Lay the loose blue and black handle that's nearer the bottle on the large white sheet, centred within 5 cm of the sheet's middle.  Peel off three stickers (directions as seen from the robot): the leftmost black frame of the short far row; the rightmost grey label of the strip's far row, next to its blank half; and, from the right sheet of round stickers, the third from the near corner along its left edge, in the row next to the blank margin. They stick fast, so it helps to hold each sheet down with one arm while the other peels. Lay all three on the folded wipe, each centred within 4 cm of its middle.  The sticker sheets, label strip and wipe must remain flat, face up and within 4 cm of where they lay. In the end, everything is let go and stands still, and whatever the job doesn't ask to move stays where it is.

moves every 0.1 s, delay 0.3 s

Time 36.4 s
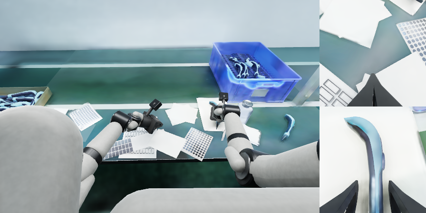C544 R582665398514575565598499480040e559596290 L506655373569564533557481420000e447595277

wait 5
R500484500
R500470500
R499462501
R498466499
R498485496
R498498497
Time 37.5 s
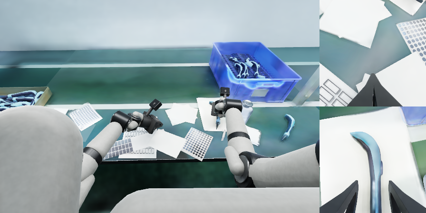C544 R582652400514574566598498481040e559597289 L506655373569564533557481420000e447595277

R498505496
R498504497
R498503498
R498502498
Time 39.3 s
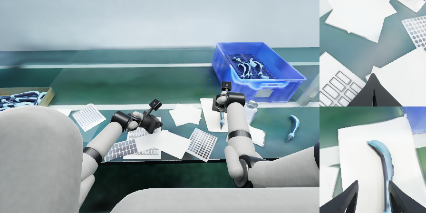C544 R577644399513574565598499481040e554593287 L502650373569564533557481420000e443590277

B505518500
B505518500
B506519500
B506519500
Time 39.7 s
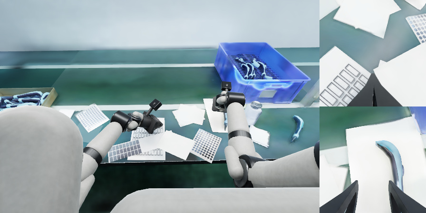C544 R577645398513574565598499481040e554594287 L502651372569564533557481420000e443591276

B506519500
B505518500
B505518500
B505518500
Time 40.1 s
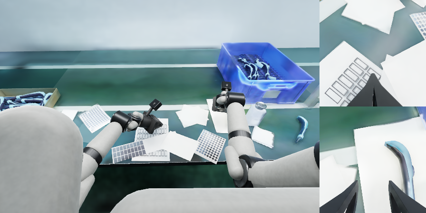C544 R571650398513574566598499481040e549599286 L496656372569564533557481420000e438596275

B505518500
B505518500
B505518500
B505518500
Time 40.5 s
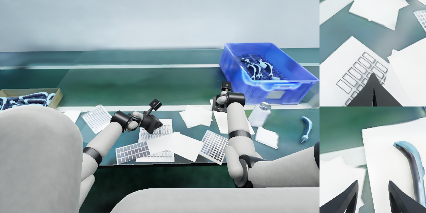C544 R577645401513574565598499481040e554594290 L502651375569564533557481420000e443591279

B505518500
B505518500
B505518500
B506518500
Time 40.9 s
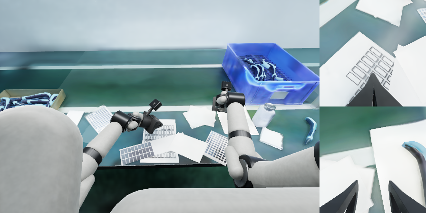C544 R577644400513574566598499482040e555593288 L502650373568564534558481421000e444590276

B506518500
B506518500
B505519500
B505519500
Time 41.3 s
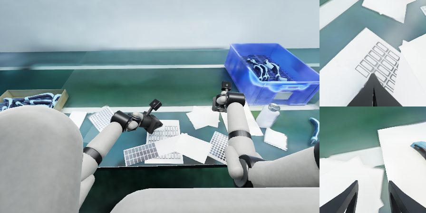C544 R574643404512574566598499482040e553592292 L499649377568564534558481421000e442589280

B505519500
B505518500
B505518500
B505518500
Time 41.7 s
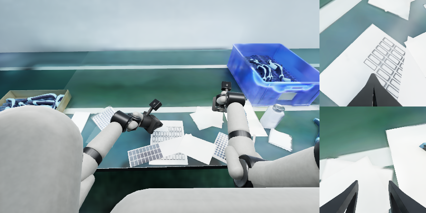C544 R579643397513574566598499481040e557593285 L504650370569564534557481420000e446590273

B505518500
B505518500
B505518500
B504513500
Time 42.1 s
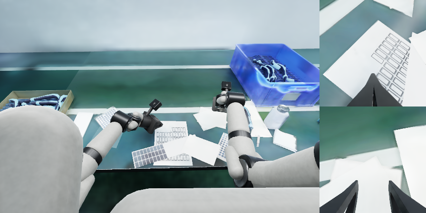C544 R578646400513574566598499482040e557595288 L504652373569564534557481420000e445592276

B503509500
B502505500
hold
hold
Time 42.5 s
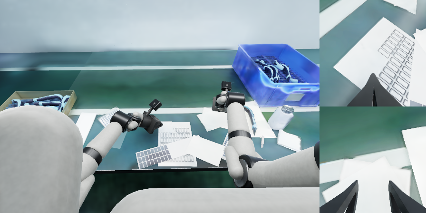C543 R580644401512574566598499482040e559594290 L505651374568564534558481421000e448591277

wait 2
R487501493498498501500
R473502486496496501500
R470506484496496501500
R470509482495496501500
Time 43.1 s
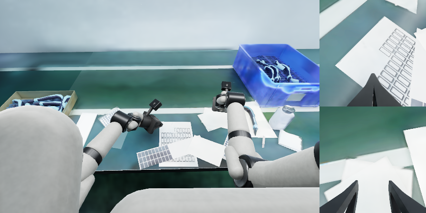C543 R579644401512575565599499483040e559594288 L506651374568564534558481421000e448591277

R471507482495496500500
R473504484496497499500
R473504484496497499495 L501504500
R471506482495496500495 L502509500
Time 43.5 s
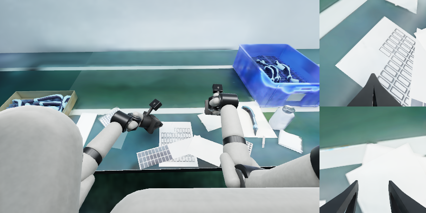C543 R566645394505579561600500491040e556597284 L506651374568564534558481421000e448591277

R472505483495496500500 L502511499500501501500
R474505484495497500500e483502492 L504511498
R472504483495497500500e481502492 L504511498
R468504484496496502500 L503510499
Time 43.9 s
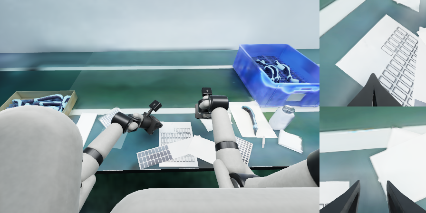C543 R553647388502583556600500497035e552599281 L506654374568565534558481421000e450591277

R469505485496496501500 L503509498
R474506484495497500500 L502509498
R474505485496497500500 L502507498
R485504491497498499500 L501504498
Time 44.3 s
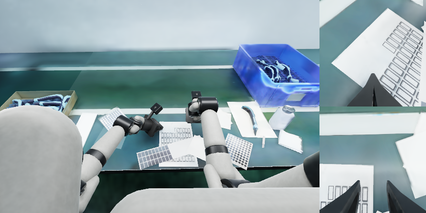C543 R541649381498586551600500503035e547600278 L506658374568565534558482420000e451592278

R490506495499500499494 L500502499
R490508497499500499494e485497497 L500503499
R486511496e484497497 L500503499
R485509497 L500502499
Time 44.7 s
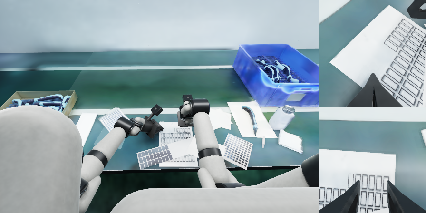C543 R534650377497588548600501506032e543600277 L507659374568565534557482420000e452592278

R490507498 L500502499
R493506498 L500502499
R494506498 L499502499
R493505498
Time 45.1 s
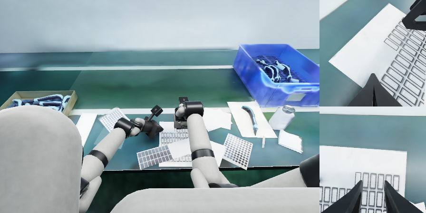C543 R529653376496588547600501506029e540600276 L507660374568565534557482420000e452592278

R494505498 L499501499
R495505498
R498504499
R499502499
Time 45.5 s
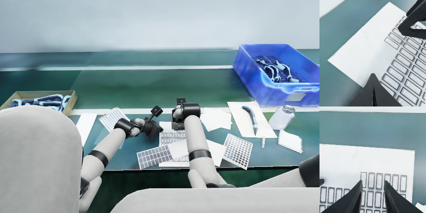C543 R527654376496588547600501506029e538600276 L507661374568565534557482420000e453592278

Re495498499
hold
hold
hold
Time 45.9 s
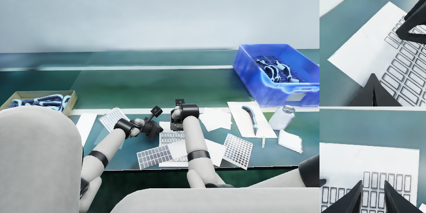C543 R527655376498588547600499506029e537599275 L506661374568565534557482420000e453592278

hold
hold
hold
hold
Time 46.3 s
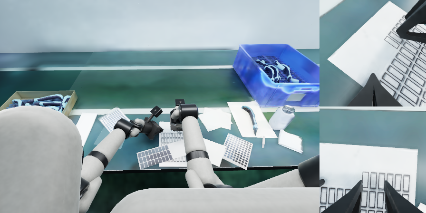C543 R526655376497588547600500506029e537599275 L506661374568565534557482420000e453592278

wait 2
R496506501
R491511502
R493512501
R497510502
R501509502
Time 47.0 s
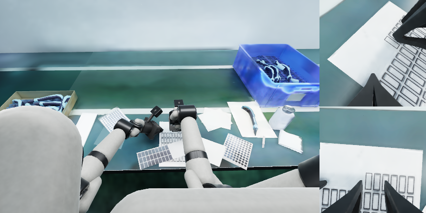C543 R523658376495588547600501507029e536599276 L506661374568565534557482420000e453592278

R503508501
R504504501
R504502500
R504501500500501499495
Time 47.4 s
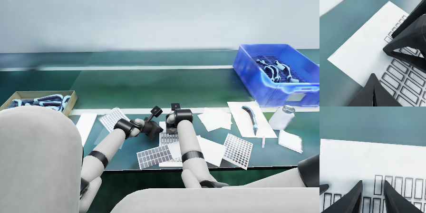C543 R521662376495588547600502507029e535598276 L506661374568565534557482420000e453592278

R504502499500501499495
R504502499499501499492
R503502498499500499492
R502501498499500499492
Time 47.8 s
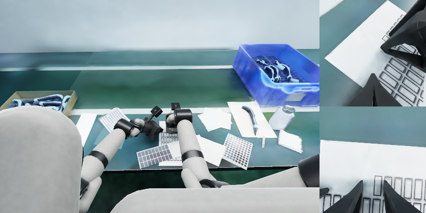C543 R521661377496588548600501507024e535598277 L506661374568565534557482420000e453592278

R501500499500500500493
R501500500500500500494
R500500500500500500495
hold
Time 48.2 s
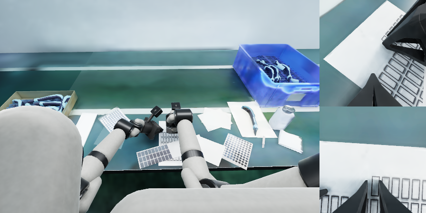C543 R522661377496588548600501506012e534598277 L506661374568565534557482420000e453592278

hold
hold
hold
hold
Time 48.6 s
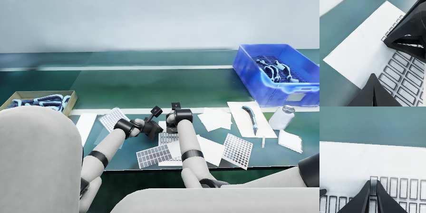C543 R522662377496588548600501506009e535598277 L506661374568565534557482420000e453592278

R501497499500500500495
R502494499500500500495
R504489500500500500495
R504484502500500500495
R507477506501500500495
R511473508502500500506
R509480508
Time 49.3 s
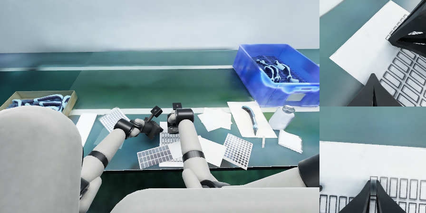C543 R524660376497589546600500506007e535598277 L507661374568565534557482420000e453592278

R502487507
R497492504
R497492504
R497492504
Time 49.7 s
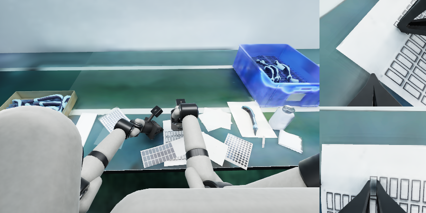C543 R527656377498589546600500505008e536598277 L507661374568565534557482420000e453592278

R497492504502499501506
R498494503
R499496502
R499497501
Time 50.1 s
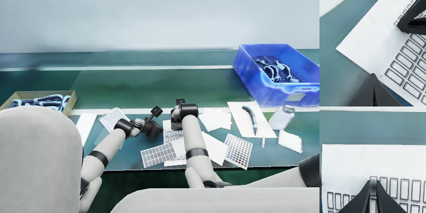C543 R527655377498588547600500506008e536598277 L507661374568565534557482420000e453592278

R499497501
R500498501
hold
hold
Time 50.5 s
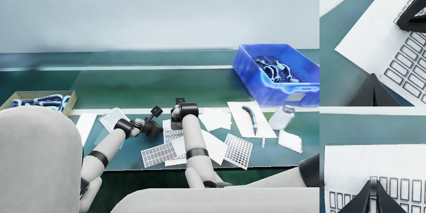C543 R527654377497588547600500506008e537599277 L507661374568565534557482420000e453592278

hold
hold
hold
hold
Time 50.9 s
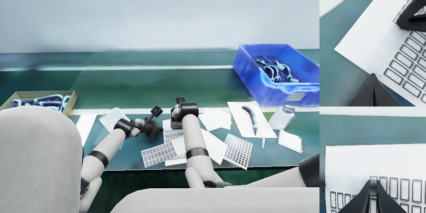C543 R527654377497588548600500506008e537599277 L507661374568565534557482420000e453592278

L501495500500501500506
L502490500
R495506499 L505491501504506500500
R490513498 L509494500507510500500
R492513496 L507498499504507501500
R494512496 L506497501505507501500
R496513497 L508496502507510501500
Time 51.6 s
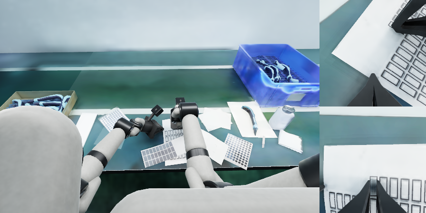C543 R525656378496588548600500507008e536598277 L508659373570564532551485415000e452592278

R497513496 L507497501504507500500
R497512496 L508498501502504499500
R497511497 L509499501503504499500
R497510496 L508499501502504500500
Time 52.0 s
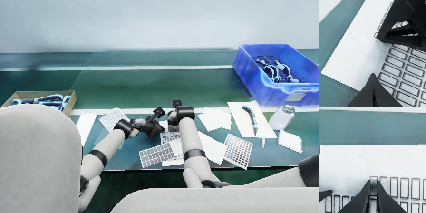C543 R523659377497588548600500507008e535598277 L509660373571564529544491411000e453591280

R501506497 L503502501
R501504497 L500503501
R501504497
R501504497 L499503500
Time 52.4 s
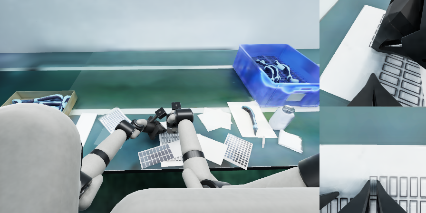C543 R522661377496588548600501507008e535598277 L511661374573563528540493409000e454591281

R501504497 L498504500
R501503497 L497504500
R500503498 L498503499
R500502498 L498503499
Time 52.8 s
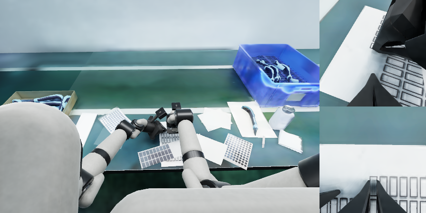C543 R522662377496588548600500507008e535598277 L511661374574562527539494408000e455591281

R500502498 L498503499
R500502498 L498503499
R500501498 L498503499
L498503499
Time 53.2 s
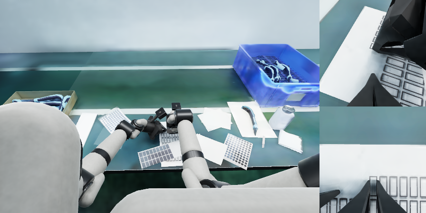C543 R522662377497587548600500506009e535598277 L511661374574562527539494408000e455591282

L498503499
L498503499
L498503499
L498503499
L498503499
L498503499
R500497500 L498503499
R501494500 L498504499
R504489501 L498504499
R504485502 L498504499
R504489502 L497504499
R505489505 L497504499
R505487505 L496504499
R505485507 L497504498
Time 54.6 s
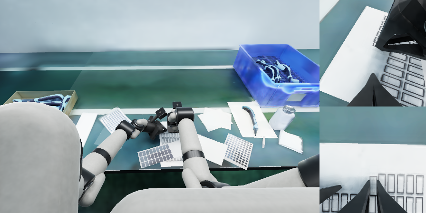C543 R524659376497588547600500506009e535598276 L512661374574561527539494408000e455591282

R504485508 L496504499
R504486507 L497503499
R504485508 L497503499
R503486508 L497503499
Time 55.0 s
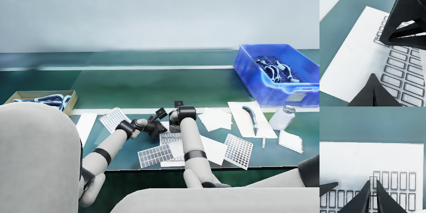C543 R525658375497589546600500505009e536599276 L512661374574561527539494408000e455591282

R502488508 L498503499
R500490508 L498503499
R500490508 L497503499
R500490508 L497503499
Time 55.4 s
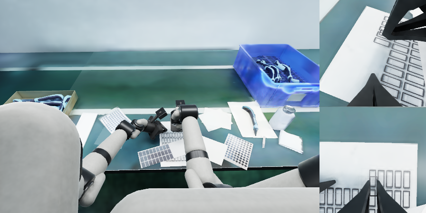C543 R527656375497589546600500505009e536599276 L512661374574561527539494408000e455591282

R499493505 L498503499
R500496503 L498503499
R500497502 L497503499
R500498501 L497503499
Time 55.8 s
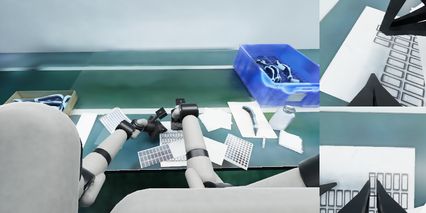C543 R527655377497588547600500506009e537599276 L512661374574561527539494408000e455591282

L497503499
L498503499
L498503499
L497503499
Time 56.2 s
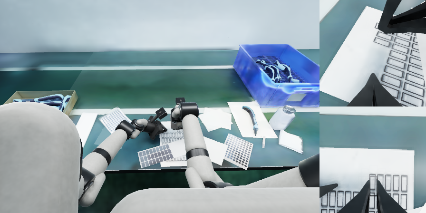C543 R527654377497588548600500506009e538599276 L512661374574561527539494408000e455591282

L497503499
R515499498500501500500 L497503499
R530499496501502500500 L498503499
R539501494 L498503499
R529503494500502499500 L498503499
R528503495500503499500 L497503499
R532501495 L497502499
R540501494501503500500 L498502499
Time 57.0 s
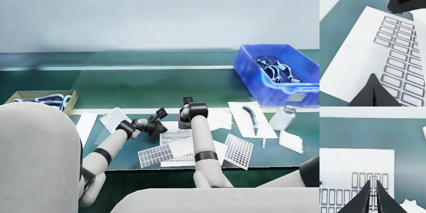C543 R538653376498587549600499505009e542602274 L512661374574561527538494408000e455591282

R530503494 L498502499
R527500496500502499500 L497503499
R532502494500502500500 L498502499
R542501493501503499500 L498502499
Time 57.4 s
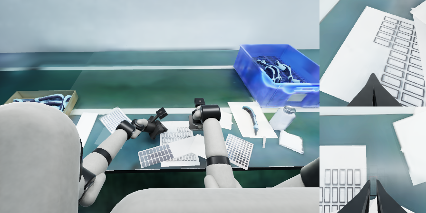C543 R551652375500586551600499501009e548604272 L512661374574561527539494408000e455591282

R529502494 L497503499
R525501495500502500500 L497503499
R532501494501503501500 L498502499
R542500494501503499500 L498502499
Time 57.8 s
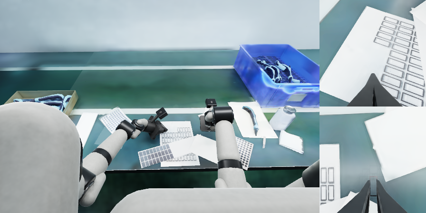C543 R562652374501585552600499499009e554606270 L512661374574561527538494408000e455591282

R528502494 L497502499
R526501495500502499500 L498502499
R533499496501503500500 L498502499
R540499495502503500500 L498502499
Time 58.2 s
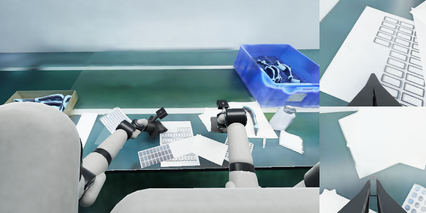C543 R574653372502585552600499497009e559606268 L512661374574561527539494408000e455591282

R528499497 L497502499
R526499497501502499500 L497502499
R532499496 L498502499
R542499494501503499500 L498502499
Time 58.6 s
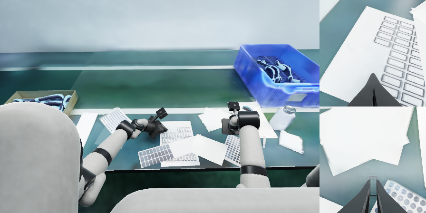C543 R586652370504584554600500493009e564607267 L512661374574561527539494408000e455591282

R529499497 L498502499
R526500497501502500500 L498502499
R531501497501502501500 L498502499
R542500495501503499500 L497502499
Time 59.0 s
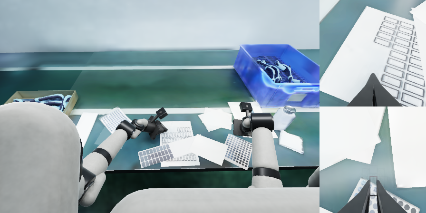C543 R598652369506583555600499491009e569606266 L512661374574561527538494408000e455591282

R528499496 L497502499
R526499497501502499500 L497494497
R532500497 L497486496
R542500494501503499500 L496482496
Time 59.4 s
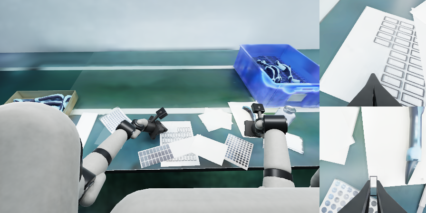C543 R609652367507583556599500488009e574606265 L512661374574561527539494408000e455591281

R528499496 L501484499
R526499497501502500500 L501486493502498499500
R532500497 L499487485502495499500
R542500494501502499500 L497488480502495499500
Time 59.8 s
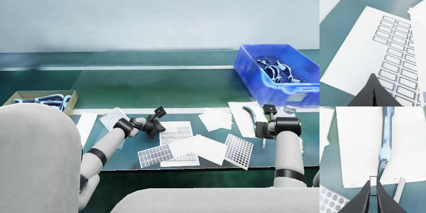C543 R621652366509582557599499486009e578604266 L510657373573563527539494408000e450591278

R529499496 L497495485500497499500
R526501497 L497496482501495499500
R532502496 L496494476502493499500
R542501493 L496494469502492499500
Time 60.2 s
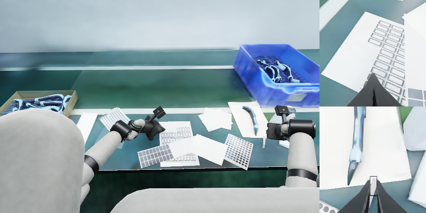C543 R633652365509581558599500485009e583602267 L508654367571562533545496411000e445591271

R530498496 L495499478500494500500
R527501498 L495497477501494499500
R529505497 L494493476503492499500
R530506494 L495492473503493499500
